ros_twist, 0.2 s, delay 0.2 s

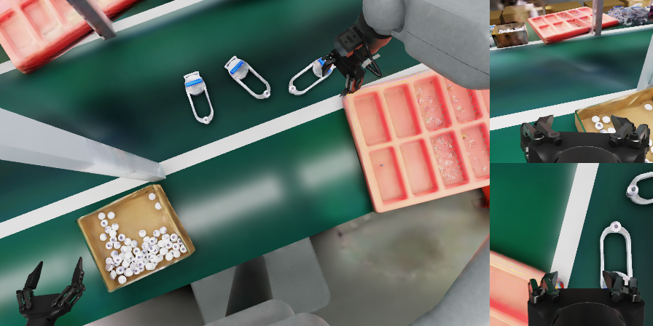R 477 -415 63, -11 12 -99, 96 27 -7, 72. L 291 348 149, 78 -18 -60, -24 -97 -2, 89. Camera 280 -111 871, 10 -2 -99, -35 -94 -2

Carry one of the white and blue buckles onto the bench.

right_twist: {linear: {x: 0.082, y: 0.014, z: -0.051}, angular: {x: 0.07, y: -0.07, z: 0.02}}
right_gripper: {position: 0.072}
left_twist: {linear: {x: 0.000, y: 0.000, z: 0.000}, angular: {x: 0.00, y: 0.00, z: 0.00}}
left_gripper: {position: 0.089}
